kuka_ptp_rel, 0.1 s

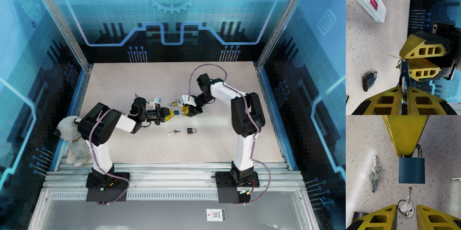R joints 20 114 81 -51 -44 -81, 326 -66 90, -16 68 -71, 97 23 1, 16. L joints -27 108 38 51 49 -78, 307 0 103, 19 -96 -22, 8 -21 97, 4. Camera -190 -7 946, 51 0 -86, -1 -100 -1

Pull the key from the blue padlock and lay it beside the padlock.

R: GRIP(0.0)
L: PTP_REL {A1 0.04, A2 -0.06, A3 -0.07, A4 0.00, A5 0.04, A6 0.02}
L: GRIP(0.0)
